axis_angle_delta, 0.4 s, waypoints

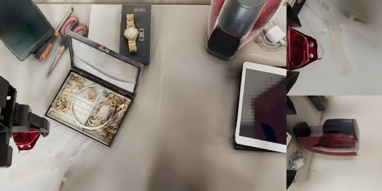R 368 -331 218, 93 27 -27, 28 -96 1, 94. L 339 349 57, -13 0 -99, 4 100 0, 83. Camera 173 55 954, 27 -2 -96, -6 -100 0

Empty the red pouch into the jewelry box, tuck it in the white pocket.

left position: 3.8 -3.5 0.1; rotation: 0.23 -0.96 0.17 1.3; gripper: 7.6
